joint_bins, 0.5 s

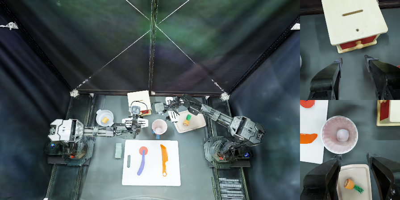R joints -35 0 8 17 66 -50, 181 -95 199, -7 36 -93, 98 20 0, 40. L joints 6 10 12 48 70 -102, 187 86 158, 70 1 -72, -1 -100 -2, 39. Camera -165 8 1134, 44 -1 -90, 2 -100 2

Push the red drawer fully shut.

128 128 128 128 128 128 167 128 128 129 128 128 128 166
